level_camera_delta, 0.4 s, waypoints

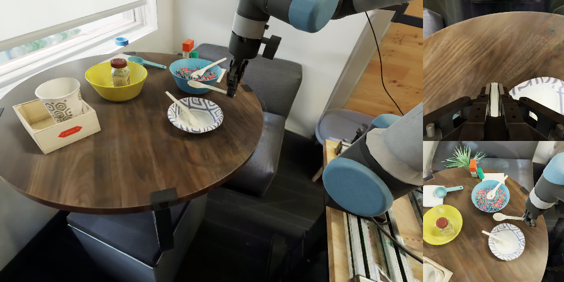R 88 309 568, -8 100 4, -35 1 -93, 9. Camera 393, 6 66 75, 100 -10 0

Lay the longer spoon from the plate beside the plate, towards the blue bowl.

R514523503499500500491
